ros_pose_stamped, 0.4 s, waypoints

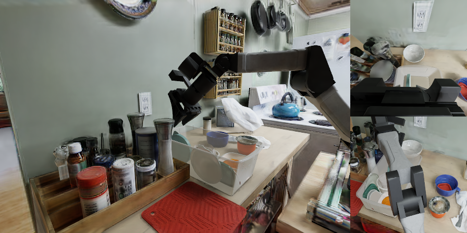R 466 356 160, 74 14 -66, 12 -99 -8, 48. Camera 23 757 312, 74 -64 -21, -65 -76 -2
pose: {position: {x: 0.4664, y: 0.3562, z: 0.1599}, orientation: {x: -0.910, y: -0.037, z: -0.408, w: 0.061}}
gripper: {position: 0.0479}

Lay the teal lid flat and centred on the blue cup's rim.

pose: {position: {x: 0.4686, y: 0.3567, z: 0.1288}, orientation: {x: -0.919, y: -0.040, z: -0.388, w: 0.051}}
gripper: {position: 0.0482}
